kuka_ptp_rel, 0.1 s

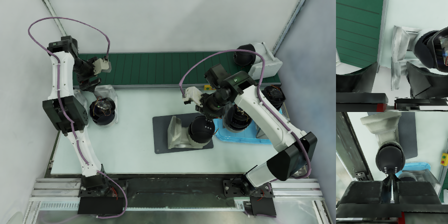R joints 31 86 89 -77 -18 -48, 233 -131 216, 7 40 -91, 99 -15 1, 0. L joints 12 124 130 -87 20 89, 437 379 186, 23 -30 -93, -96 -23 -16, 77. Camera -175 8 951, 51 2 -86, 1 -100 -2

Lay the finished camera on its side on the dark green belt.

R: PTP_REL {A1 -0.01, A2 -0.15, A3 -0.22, A4 0.09, A5 0.06, A6 0.07}
L: GRIP(75.9)
